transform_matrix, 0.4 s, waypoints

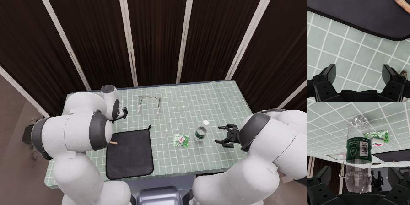R 338 -355 146, 38 78 -50, -90 44 1, 85. L 491 257 91, 2 1 -100, -43 90 0, 70. Camera -85 20 1101, 57 0 -82, -2 -100 -2
right matrix: -0.226 -0.897 0.380 0.338 -0.449 0.442 0.776 -0.355 -0.864 0.005 -0.503 0.146; gripper: 0.085
left matrix: -0.902 -0.432 0.017 0.491 -0.432 0.902 0.011 0.257 -0.020 0.003 -1.000 0.091; gripper: 0.070

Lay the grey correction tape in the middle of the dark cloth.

right matrix: -0.226 -0.898 0.378 0.338 -0.450 0.441 0.777 -0.355 -0.864 0.005 -0.504 0.146
left matrix: -0.922 -0.387 -0.004 0.540 -0.387 0.922 0.002 0.374 0.003 0.003 -1.000 0.082
